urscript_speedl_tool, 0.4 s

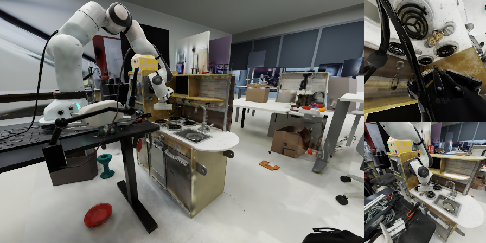R -124 264 1198, 10 72 69, -99 2 12, 0. Camera 404, 0 29 96, 100 0 0

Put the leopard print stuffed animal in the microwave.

speedl(in_tool([0.071, 0.015, 0.042, 0.18, 0.12, 0.53]), a=5)
rq_move(102)
